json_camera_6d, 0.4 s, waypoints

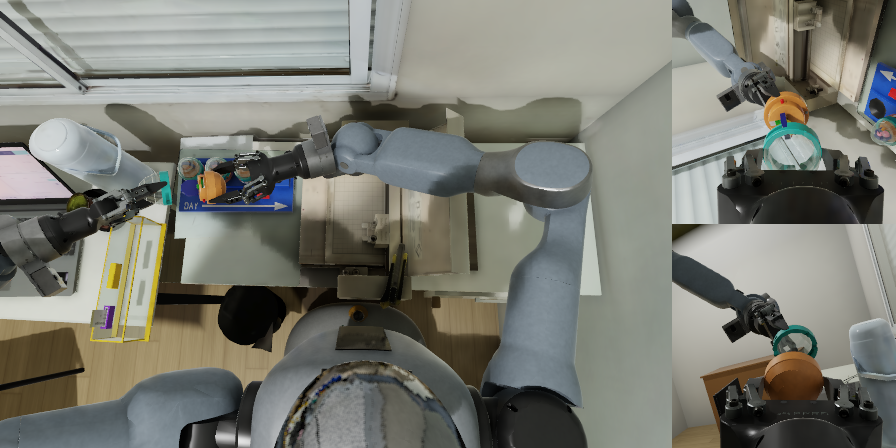R -242 -71 743, -96 28 -7, -28 -82 50, 64. L -324 -65 715, 79 -45 41, -38 17 91, 64. Camera 1002, -5 -22 -97
{"right": {"position": [-0.242, -0.071, 0.743], "rotation": [-0.080, -0.495, -0.865, -0.278, -0.823, 0.496], "gripper": 0.064}, "left": {"position": [-0.324, -0.065, 0.715], "rotation": [0.478, 0.877, 0.035, -0.379, 0.171, 0.910], "gripper": 0.064}}

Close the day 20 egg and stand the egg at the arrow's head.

{"right": {"position": [-0.244, -0.070, 0.747], "rotation": [-0.090, -0.544, -0.834, -0.309, -0.781, 0.543], "gripper": 0.023}, "left": {"position": [-0.299, -0.068, 0.722], "rotation": [0.486, 0.874, 0.004, -0.344, 0.187, 0.920], "gripper": 0.022}}
